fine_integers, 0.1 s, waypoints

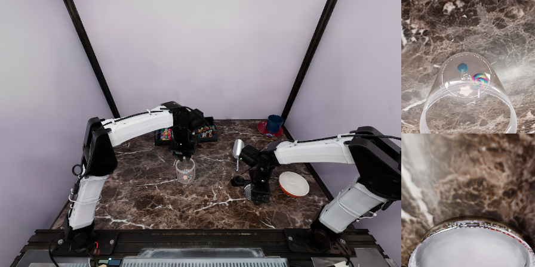R 179 -235 18, -1 -1 -100, 98 -18 -1, 93. L 276 69 127, 3 -4 -100, -21 -98 4, 28. Camera -173 2 651, 76 0 -64, 0 -100 0
17894,-23504,1842,-24105,-20108,256,9311,27565,6889,12676,30843,-3279,480,2811

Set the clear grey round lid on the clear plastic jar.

17998,-23354,1422,-24144,-20149,378,8224,27546,6906,12663,30914,-3320,421,2722
